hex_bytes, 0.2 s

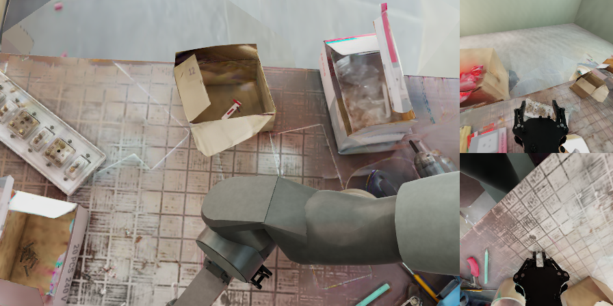R 11 930 142, 0 100 1, -75 -1 66, 14. L -326 736 351, 30 56 77, 94 -2 -35, 70. Camera 949, 0 95 31, 100 0 0

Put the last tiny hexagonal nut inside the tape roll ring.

8068018448298057FED09800800800800800800000
